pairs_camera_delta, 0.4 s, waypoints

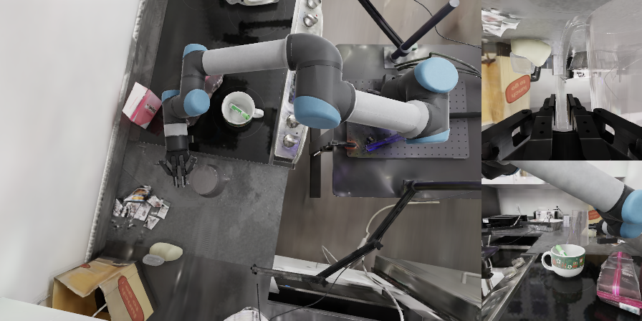R -206 72 1057, 7 100 5, 100 -7 0, 13. Camera 1186, 0 -9 -100

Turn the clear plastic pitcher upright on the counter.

position x=-1 y=+0 z=-5 rotation rx=+0.1 ry=+1.5 rz=+0.1 grip=-13
